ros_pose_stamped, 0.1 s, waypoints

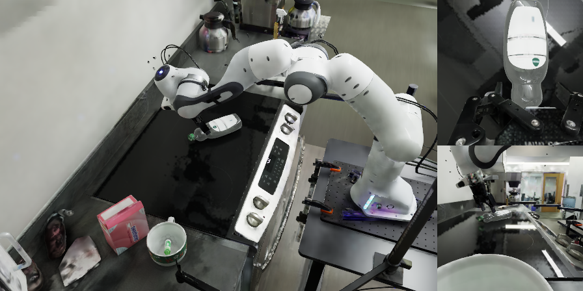R 681 -75 61, -28 -34 -90, -76 65 -1, 85. Camera 207 980 1084, 26 -67 -70, -93 -36 0
pose: {position: {x: 0.6809, y: -0.0747, z: 0.0609}, orientation: {x: 0.406, y: -0.886, z: 0.098, w: 0.203}}
gripper: {position: 0.0848}

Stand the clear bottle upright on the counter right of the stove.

pose: {position: {x: 0.6832, y: -0.0713, z: 0.0156}, orientation: {x: 0.406, y: -0.888, z: 0.090, w: 0.198}}
gripper: {position: 0.0844}
